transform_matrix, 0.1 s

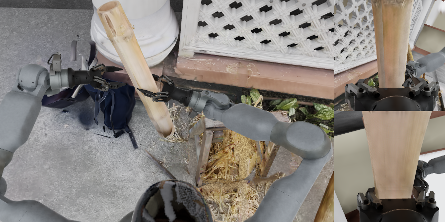R 571 109 710, 26 95 16, -95 22 21, 76. L 569 176 748, 21 -95 -22, -90 -28 35, 97. Camera 11 16 1551, 47 0 -89, 2 -100 1
right matrix: -0.164 -0.952 0.258 0.571 0.202 0.224 0.954 0.109 -0.966 0.208 0.156 0.710; gripper: 0.076
left matrix: 0.392 -0.896 0.211 0.569 -0.123 -0.278 -0.953 0.176 0.912 0.347 -0.219 0.748; gripper: 0.097

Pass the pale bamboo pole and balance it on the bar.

right matrix: -0.162 -0.952 0.259 0.571 0.203 0.224 0.953 0.109 -0.966 0.207 0.157 0.710; gripper: 0.036
left matrix: 0.391 -0.899 0.199 0.575 -0.130 -0.268 -0.955 0.132 0.911 0.348 -0.221 0.737
